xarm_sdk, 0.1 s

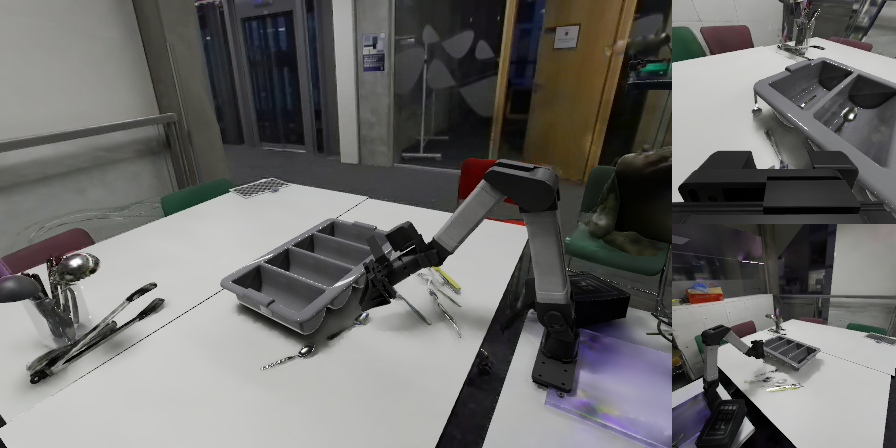R 429 95 63, 64 59 -49, 70 -71 8, 20. Camera 14 753 646, 55 -73 -41, -81 -58 -5
arm.set_servo_cartesian([428.6, 94.5, 63.1, 171.3, -60.2, 52.4])
arm.set_gripper_position(231)

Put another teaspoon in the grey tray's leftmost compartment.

arm.set_servo_cartesian([424.7, 94.9, 64.0, 169.9, -60.5, 55.1])
arm.set_gripper_position(234)
